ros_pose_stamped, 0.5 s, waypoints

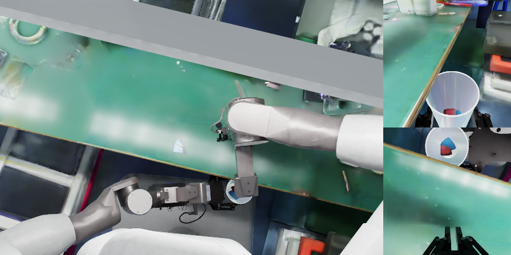R 306 -106 23, 3 1 -100, -16 99 0, 8. L 181 -133 -71, 16 -94 -31, -99 -17 1, 56. Camera 151 -20 1113, 15 2 -99, 10 -99 0
right_pose: {position: {x: 0.3060, y: -0.1055, z: 0.0231}, orientation: {x: -0.081, y: 0.997, z: 0.001, w: 0.016}}
right_gripper: {position: 0.0085}
left_pose: {position: {x: 0.1813, y: -0.1329, z: -0.0706}, orientation: {x: 0.619, y: -0.520, z: 0.448, w: 0.381}}
left_gripper: {position: 0.0561}

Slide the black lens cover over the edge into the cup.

right_pose: {position: {x: 0.3451, y: -0.0747, z: 0.0212}, orientation: {x: -0.082, y: 0.996, z: 0.003, w: 0.018}}
right_gripper: {position: 0.0081}
left_pose: {position: {x: 0.1861, y: -0.1080, z: -0.0695}, orientation: {x: 0.624, y: -0.514, z: 0.452, w: 0.377}}
left_gripper: {position: 0.0434}
